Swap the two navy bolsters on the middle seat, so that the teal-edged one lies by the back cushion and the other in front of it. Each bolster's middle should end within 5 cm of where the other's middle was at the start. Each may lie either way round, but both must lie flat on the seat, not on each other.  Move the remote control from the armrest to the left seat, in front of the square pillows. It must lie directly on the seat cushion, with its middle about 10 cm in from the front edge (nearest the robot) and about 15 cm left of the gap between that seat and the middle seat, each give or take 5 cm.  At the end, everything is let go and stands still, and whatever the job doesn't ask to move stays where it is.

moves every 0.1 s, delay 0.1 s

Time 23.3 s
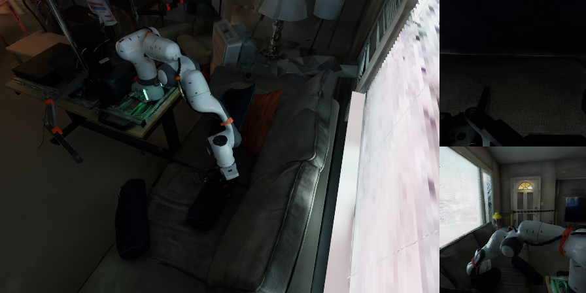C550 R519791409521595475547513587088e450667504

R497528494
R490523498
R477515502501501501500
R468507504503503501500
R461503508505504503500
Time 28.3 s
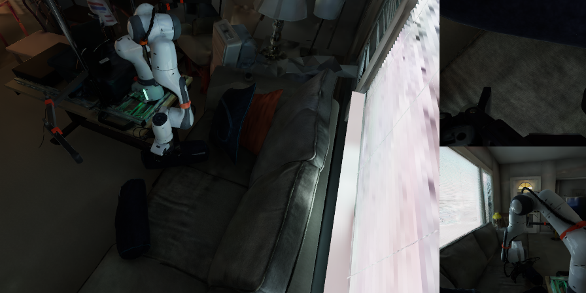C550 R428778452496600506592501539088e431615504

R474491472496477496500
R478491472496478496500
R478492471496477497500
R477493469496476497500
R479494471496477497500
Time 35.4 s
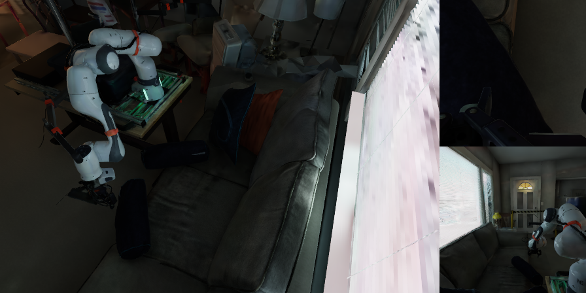C550 R360776381498597477404504526088e364641486

R497508499504473506500
R493509498503474505500
R489510498503475505500
R488511497501478506500
R486512496500487503500e446576536
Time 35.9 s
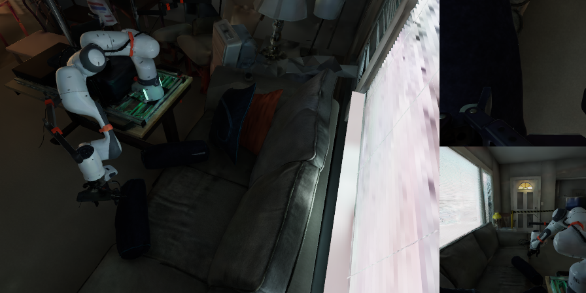C550 R362775382497598479401494487088e350648491

R487515496500495500500e466562525
R491518498
R493520501503502498500
R495517502504502500500
R495513503504502501500
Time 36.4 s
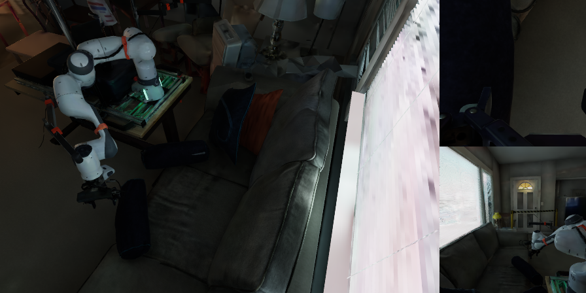C550 R360776380498597476403493478088e337663500

R495510502503502501500
R495507501
R497504501
R498501500
hold
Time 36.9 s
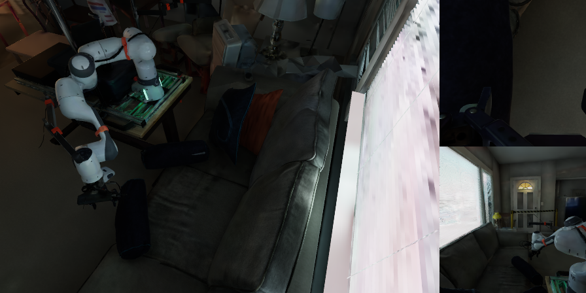C550 R359779381497598479402493480088e338666499

hold
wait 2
R500499502500507498500
R500499502500515497500
R500499502500522496500
R500499503500526495500e504488495
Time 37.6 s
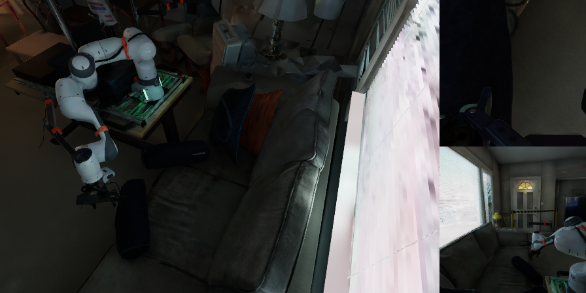C550 R359779381497598479401494486088e338666499

R500499503500527494500e506486494
R499499502500528495500
R498496500499528495500
R497495499499528495500
R498495500498528495500
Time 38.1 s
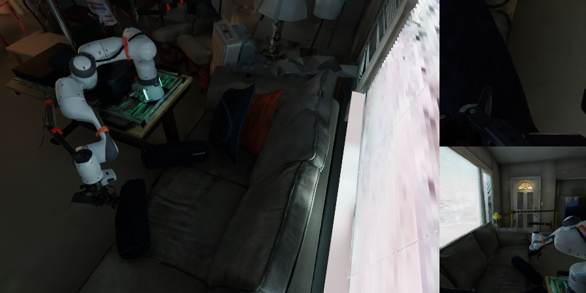C550 R359780382497598481402500518088e339665498

R498496500498528495500e506482494
R498496501498528495500e507481494
R498495501499528495500
R497494500499528495500
R497493500498528495500
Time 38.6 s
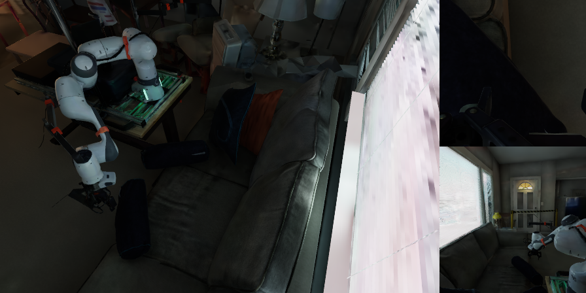C550 R359780382497598482413506548088e340663497

R497495500498528495500
R498496501498528495500
R499497501498528495500e506484495
R499496501498528495500e506484495
R498495501499528495500
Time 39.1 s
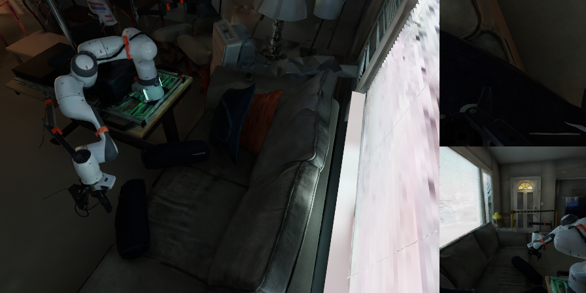C550 R359780382497598483434511574088e341661496

R498494501499528495500
R498494500498529495500
R497495501498529495500
R498496501498521496500
R498497501499513498500
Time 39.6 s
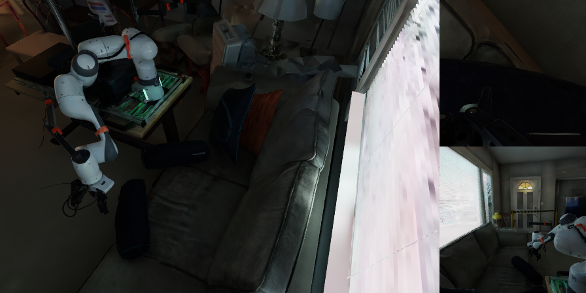C550 R359780382497599484462514591088e342660495

R499496501499507499500
R499496500499505499500
R499496500499504500500
R498496500499503500500
R498496500
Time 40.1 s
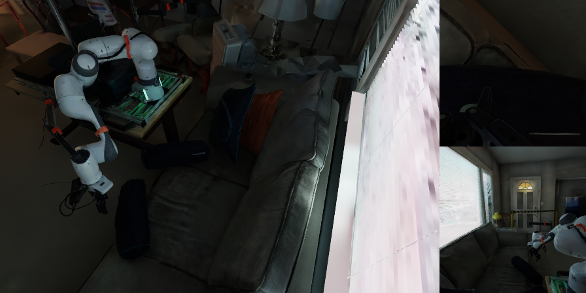C550 R359780382498599484469515594088e342659495

R499497501
R501498502
R502500503
R502501503
R502501503
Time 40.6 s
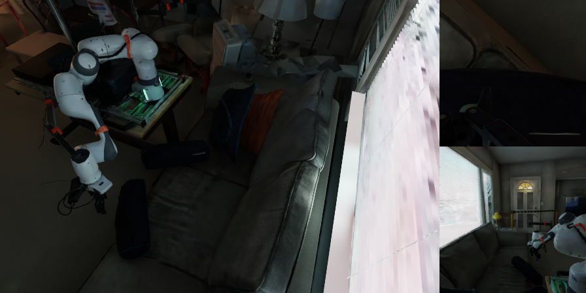C550 R358778382497599483470515594088e343657495

R501501502
hold
hold
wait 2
R500514501500501499500
R501529503500502499500
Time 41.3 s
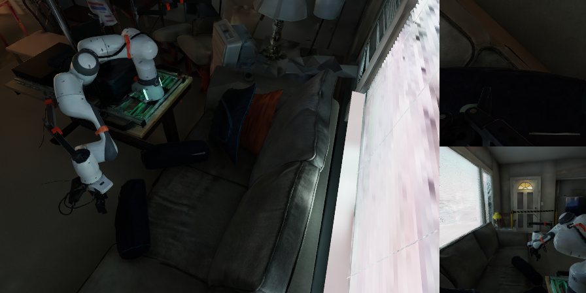C550 R358779383497599483470515594088e343658495

R502535502
R504546500
R504552495
R503547491e523538487
R502547489e526539486
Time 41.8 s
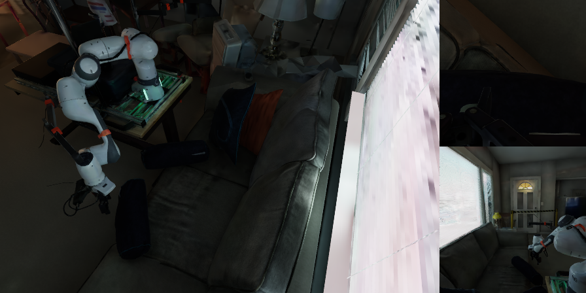C550 R358790386498599485472514595088e344663494

R501546488
R507540489
R513535491
R525527497501498500500
R533520501502497499500e524510488
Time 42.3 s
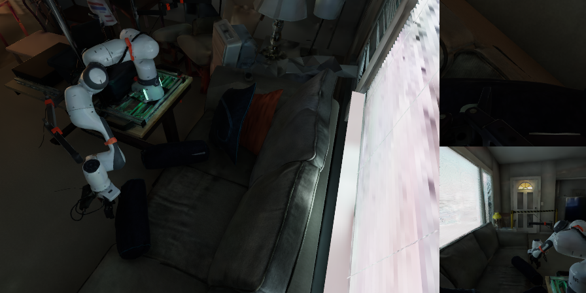C550 R361802386498599484473515595088e350671491

R540515504504497499500e525502486
R543511506505496500500
R548508509506495500500
R552509514506495500500
R551510519508495500500
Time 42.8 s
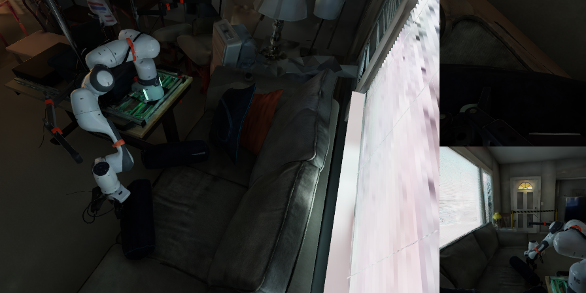C550 R373804387500599487470513595088e356671488

R550510524509495500500
R550510526509495501500e524492489
R551511528510495501500e526492488
R551511529510495502500
R552511530509495502500
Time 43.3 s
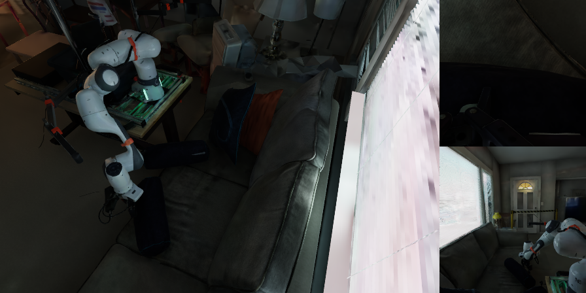C550 R389804390502600492466509594088e362668485

R551511532509496502500
R550512534508497501500
R549511534507497501500
R548511535506497502500e525492492
R549511534505497502500e527492492
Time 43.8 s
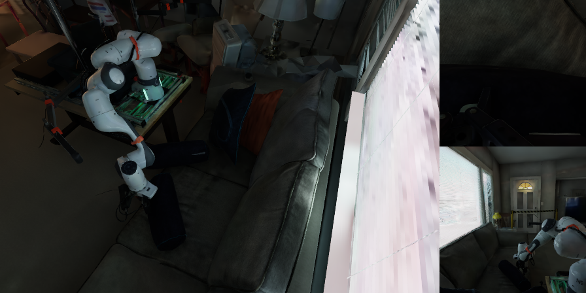C550 R406804397502600496464504593088e369665482

R550510533504497502500
R552510533504497501500
R553510533503497501500
R552510532503497500500
R551510531502497501500
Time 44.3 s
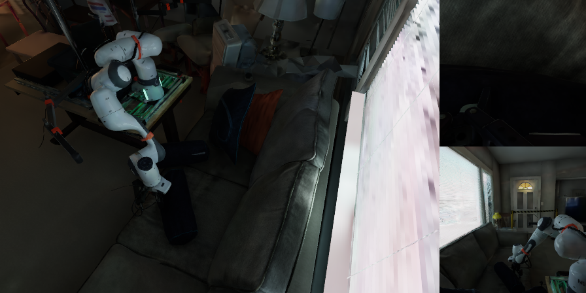C550 R421805405501600499464501593088e376661480

R551509530502498501500
R551509530501500501500
R550509532501506501500
R548509533501511501500
R547509533500515501500
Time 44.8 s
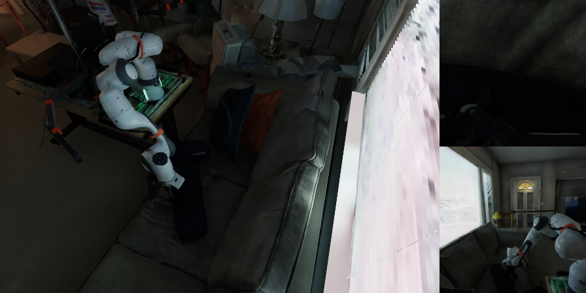C550 R436805413501600500469500595088e384659479

R547508533500516501500e537494499
R548508531500517501500e540496499
R550507529501518501500
R553506527501519501500
R554506524501519501500
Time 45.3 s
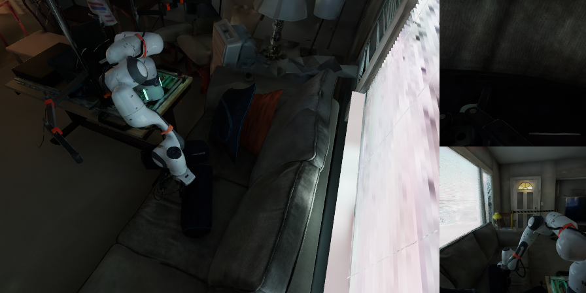C550 R451805421501600499494501600088e394657479

R555506520501519501500
R554506517501519500500
R552506511500518500500
R549507507500516501500
R546508503500515501500
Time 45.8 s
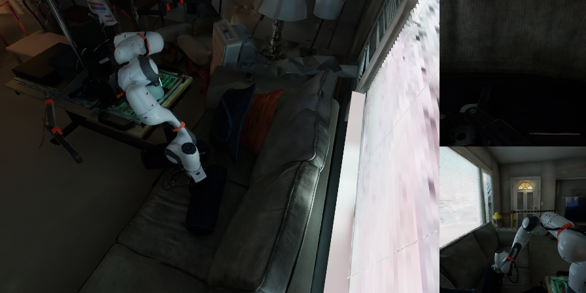C550 R467805428501600500521500598088e406656480

R545509501500514501500
R543511500501513501500
R542513500501512502500
R536513499501508502500
R531512498501504502500
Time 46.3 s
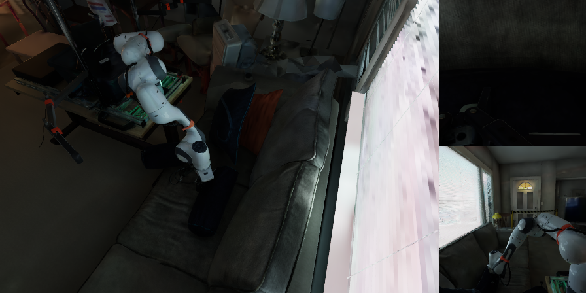C550 R480803427502600499540500592088e414657482

R516509502
R503506507
R498484509
R497461510e495459501
R498438511e492440504
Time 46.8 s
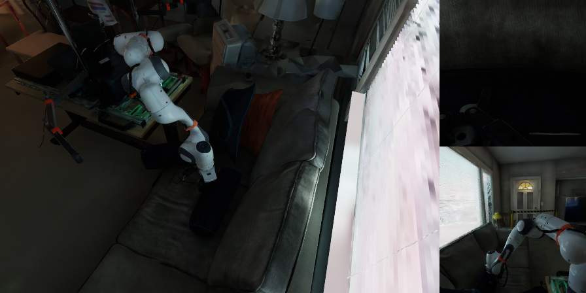C550 R482802426501600499543501590088e416656483

R500421514502498501500
R492427533502503501500
R482439552503508502500
R475463565504511502500
R475481569503512501500
